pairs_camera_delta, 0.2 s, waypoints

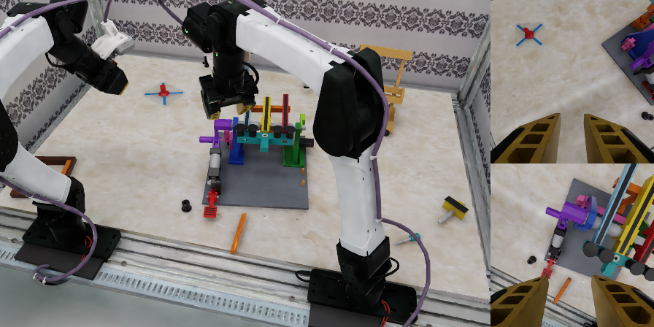R -35 -107 875, -5 50 86, 95 -24 19, 41. L -285 -174 939, 36 30 89, 76 46 -46, 21. Camera 755, -1 -71 -70

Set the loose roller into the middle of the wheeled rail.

R: position x=-26 y=+39 z=-4 rotation rx=-7.7 ry=-6.8 rz=-12.3 grip=+1 | L: position x=-36 y=+0 z=-18 rotation rx=-4.7 ry=-8.4 rz=-4.9 grip=-1
